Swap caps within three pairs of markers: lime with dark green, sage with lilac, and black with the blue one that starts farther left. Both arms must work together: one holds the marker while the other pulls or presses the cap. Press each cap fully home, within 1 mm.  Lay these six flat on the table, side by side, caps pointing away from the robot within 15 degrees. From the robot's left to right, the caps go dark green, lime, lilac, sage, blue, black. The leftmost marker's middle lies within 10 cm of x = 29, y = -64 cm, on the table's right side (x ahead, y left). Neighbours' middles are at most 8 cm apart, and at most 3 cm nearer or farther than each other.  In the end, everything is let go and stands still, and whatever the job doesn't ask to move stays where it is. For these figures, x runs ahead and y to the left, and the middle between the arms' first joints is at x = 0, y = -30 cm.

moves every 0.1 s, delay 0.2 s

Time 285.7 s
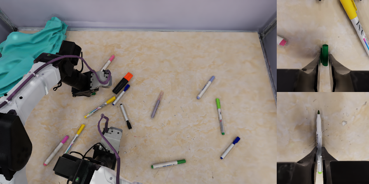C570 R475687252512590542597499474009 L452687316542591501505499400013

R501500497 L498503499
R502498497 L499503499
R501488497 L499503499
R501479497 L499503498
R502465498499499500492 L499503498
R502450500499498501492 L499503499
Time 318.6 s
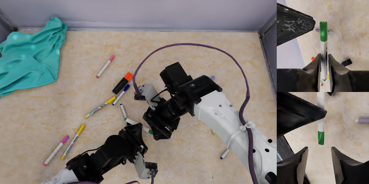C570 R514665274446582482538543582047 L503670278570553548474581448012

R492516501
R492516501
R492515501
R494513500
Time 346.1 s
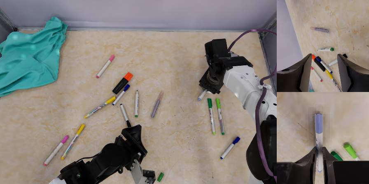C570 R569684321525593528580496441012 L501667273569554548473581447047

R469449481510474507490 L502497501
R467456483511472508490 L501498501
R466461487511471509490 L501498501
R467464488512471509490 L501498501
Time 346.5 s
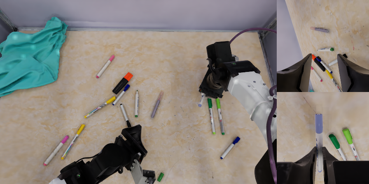C570 R563677313515594531590500457012 L501667273569554548473581447047

R466464489512470510490 L502498501
R465464489512470510490 L501498501
R465464489512470510490 L501498501
R465466488511470511490 L501498501
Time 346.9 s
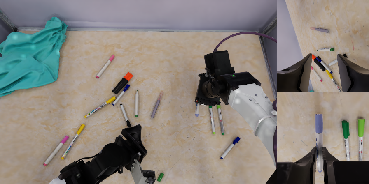C570 R555676305498595532598508482012 L501667273569554548473581447047

R465467486510470511490 L501498501
R465468485510471511490 L501498501
R464468484509471511490 L501498501
R464468483508470511490 L501498500
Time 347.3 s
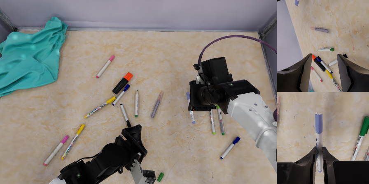C570 R547675298482594530598516508012 L501667273569554548473581447047

R464468483507470512490
R465470479506470511490
R466472475504470511490
R466473472503470511490
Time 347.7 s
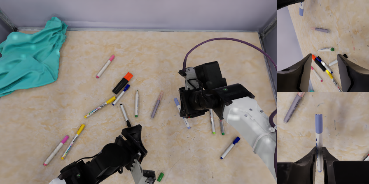C570 R538674293467591524591524534012 L501667273569554548473581447047

R467474471501470511490
R467476471500470510490
R468477472500471510490
R470479476500473510490
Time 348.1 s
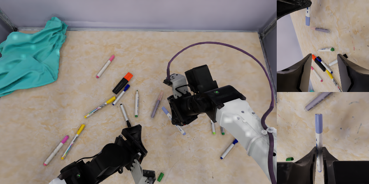C570 R530673285456589511577532556012 L501667273569554548473581447047

R474478484500478509490
R477476489501482509490
R479475493502485508490
R480476493502487508490
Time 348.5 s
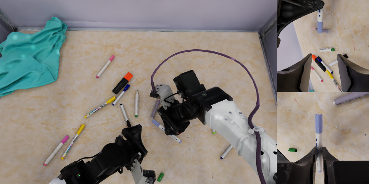C570 R524675277451587494560538570012 L501667273569554548473581448047

R481476494502488507490
R482477495502489507490
R485476498503492507490
R485475498502493507490
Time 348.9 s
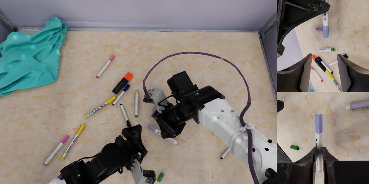C570 R521675274450586487551541576012 L501667273569554548473581448047

R485475498502493507490
R485476498502493507490
R486476499502494506490
R488475500503496506490
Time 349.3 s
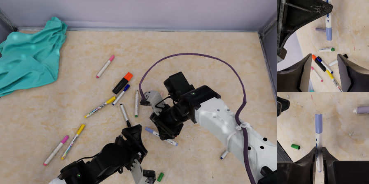C570 R519675272450585483546542578012 L501667273569554548473581448047

R489475502503497506490
R489475503503498506490
R489475503503498506490
R489475503503498506490
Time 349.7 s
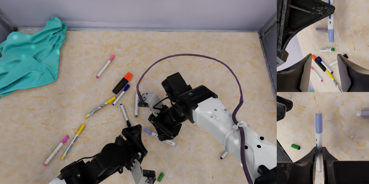C570 R518676272450585482543543580012 L501667273569554548473581448047

R490477503503498505490
R494482501502499504490
R498487500502500503490
R500491499
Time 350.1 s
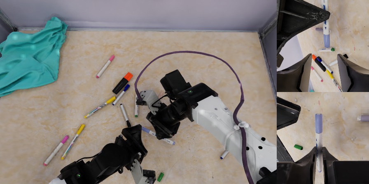C570 R516672273448583482540543581012 L501667273569554548473581448047

R501495500
hold
R501503501
R501504500
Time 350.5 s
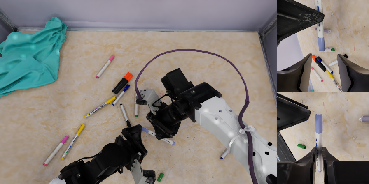C570 R515669272446582482539543581012 L501667273569554548473581448047

R501504500
R501504500
R501504500
R501504500
R501504500
R501504500
R501503500
R501503500
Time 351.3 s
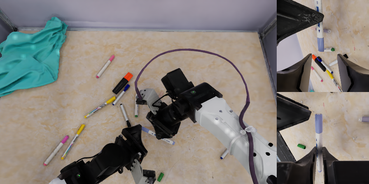C570 R515669272446582483539543581012 L501667273569554548473581448047

R501502500
R501502500
hold
hold
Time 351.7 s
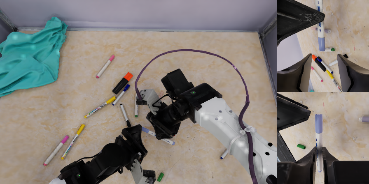C570 R516669272446582483539543581012 L501667273569554548473581448047

L504500502500499500500
L507501503
L510503505500498500500
L510509505
L510515504498498501500
L509515503497498501500
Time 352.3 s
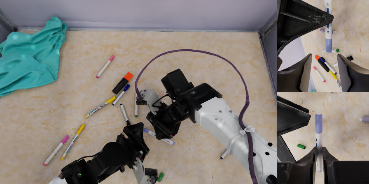C570 R516669272446582483539543581012 L503664275570552549475582449047

L507511503
L508509503
L508511503
L507513502
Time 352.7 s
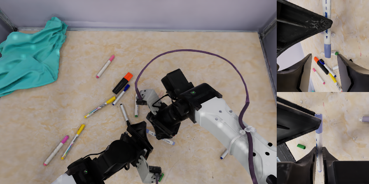C570 R516669272446582483539543581012 L505666276569553549474582448047

L504512501
L503510500
L503508500
L503508500
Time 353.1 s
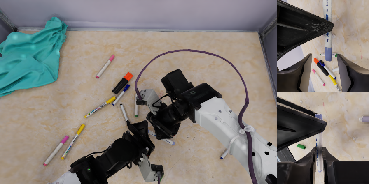C570 R516669272446582482539543581012 L506667277569553549474581448047

L502508499
L502508499
L501505499
L500502500
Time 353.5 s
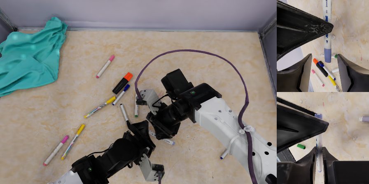C570 R516669272446582482539543581012 L506668277569553549475581447047

hold
hold
L499500500500500500460
L499500500500500500460
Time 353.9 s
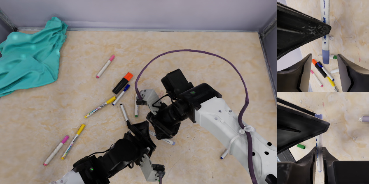C570 R516669272446582483539543581012 L507669277569554549475581446047

L499501500500500500465
L500499500501500500489
L500499500501500500490
L500499500501500500490
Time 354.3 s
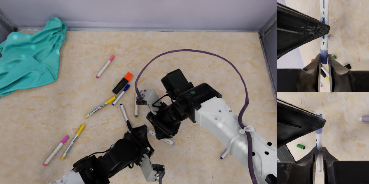C570 R516669272446582483539543581012 L507669277568554549475580446011

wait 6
R500500500500499499490 L498500501
L497499501
R500499500499499498490 L494500503501499501490
R500499502499499497490 L491500504501498501490
R500499502 L491500503
L489500503
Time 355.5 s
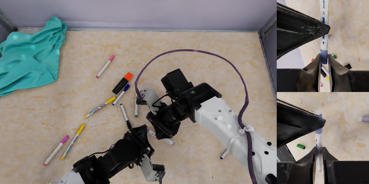C570 R516669272446582482539543581012 L507669277568554549475581446011

L487501504500498502490
R501500501501499498490 L485500504
L484500505500498502490
L483500505500498502490
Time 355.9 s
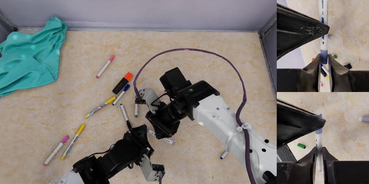C570 R515669272447583481540544581012 L506669277568553550475581447011

R502501500 L484501504500498502490
R502501499 L485502504499498503490
R502501498 L486502503499498503490
R503501498 L486502503499498503490
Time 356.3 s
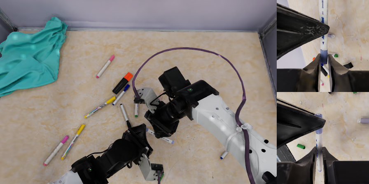C570 R515669273447583482539543582012 L506669278568553551476582448011

R503501498 L486502503499498503490
R503501498 L486502503499498503490
R502501498 L487502503499498503490
R502501498 L488503503499497503490
R504502498 L490504504500497503490
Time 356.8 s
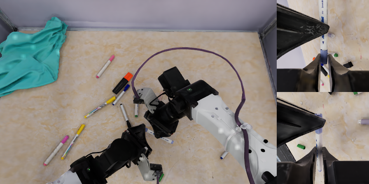C570 R514668273447583482538543582012 L505668277569553550475582448011

R505503498 L491505504500497502490
R505503498 L492505503500497502490
R505503498 L493505503499497502490
L504501497
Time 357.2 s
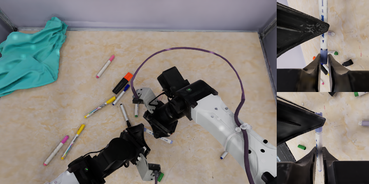C570 R515668272448583481539542582012 L502669278567554551475581447011

R492498503501499505490 L514498491499505498490
R491497504502499505490 L515497492499505497490
R491497504502499505490 L514496493499505497490
R491497504501500505490 L512496495500504497490
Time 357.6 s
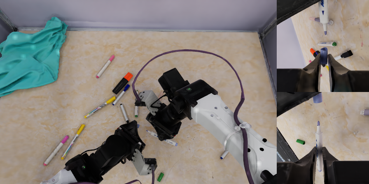C570 R518670271453586479541542581012 L498670280562556555475580446011

R492497503501500505490 L509496498500503497490
R493498502501500504490 L507496499500502497490
R496499501 L506496501
R498499500 L505496501
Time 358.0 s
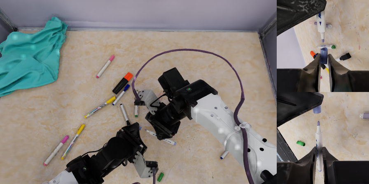C570 R516669272451585480540543581012 L500670279564556553474580446011

L503497501
L502499501
hold
L500502500
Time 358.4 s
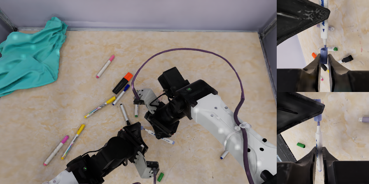C570 R515669272449584480539543582012 L501669279566554552475581447011

L499502500
L499503500
L499503500
L499503500
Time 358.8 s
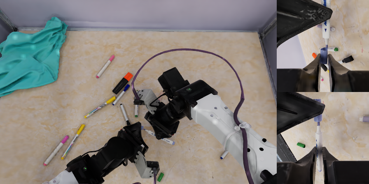C570 R515669272449584480539543581012 L502668279566554552476581447011

L499502500
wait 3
R502499499 L495501502
R503499499 L491501504500501500490
R506499497 L487501506
R508498497501501501490 L484501506499502500490
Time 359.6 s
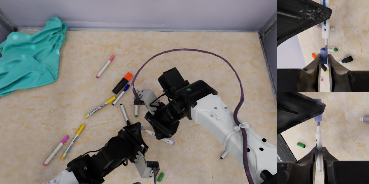C570 R516670272449584480539543581012 L502669279566554552476581447011

R508497498 L485501504
R507496501503501502490 L489501500
R504494509503500503490 L492500492498501502490
R503494514503499503490 L493499488496500503490
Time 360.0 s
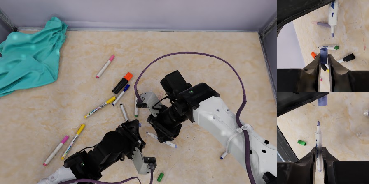C570 R518670270450584479540544580012 L500669281567554551477581446011

R505491527503499503490 L493498478490497505490
R506488539503499503490 L493496470484493507490
R506486548502499503490 L495494464479490509490
R509489547 L493494462477487510490
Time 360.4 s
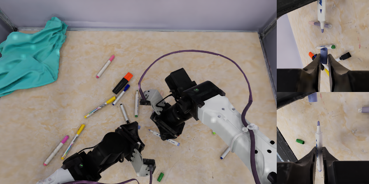C570 R520669273448584481541543580012 L499669278566558548475577442011

R508493533 L487501461474485511490
R507495521498497501490 L482508458472485513490
R504497507498497501490 L479511457471484513490
R501497502498497501490 L480510456471485512490
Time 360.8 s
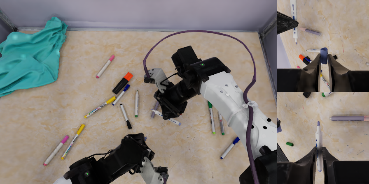C570 R522666289447583486541541581012 L504665267561569539476563426011

R499498502 L482513455471485512490
R499498504 L482517454470486512490
R498499505 L484523452469487511490
R498500504 L485527450468487510490
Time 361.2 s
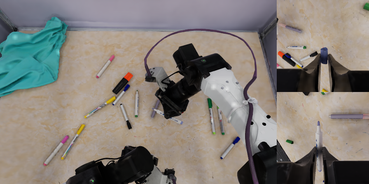C570 R523665289447583484541542581012 L503664257552581528484542411011

R499501504 L487533453470488508490
L490538456472489506490
L491540466479492505490
L490542474484495504490
